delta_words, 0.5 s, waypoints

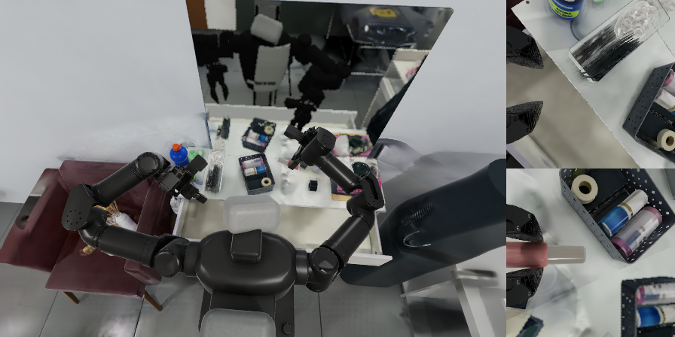R 193 1043 712, -31 94 13, 42 1 91, 33. L -218 1008 520, 24 94 24, 72 0 -70, 43. Camera 1129, 1 84 55, 100 -1 0

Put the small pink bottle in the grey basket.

R left 32 up 41 near 8 tipaway 0 close 11 L right 0 close 1
